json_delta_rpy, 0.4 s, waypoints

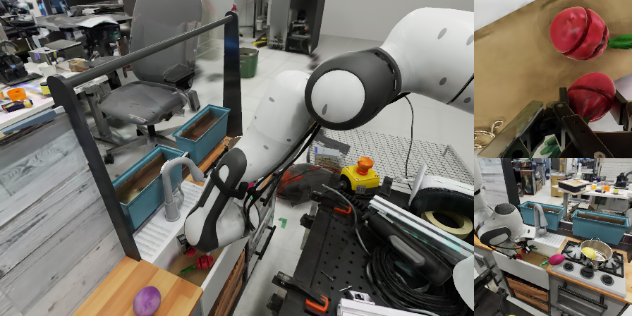R 666 51 -60, 34 15 -93, 30 92 26, 46. Camera 282 445 695, 39 -70 -60, -87 -49 0

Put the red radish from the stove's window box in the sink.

{"arm": {"position": {"x": -1.5, "y": 2.9, "z": -13.1}, "rotation": {"roll": 1.0, "pitch": -0.3, "yaw": 0.4}, "grip": 0.06}}
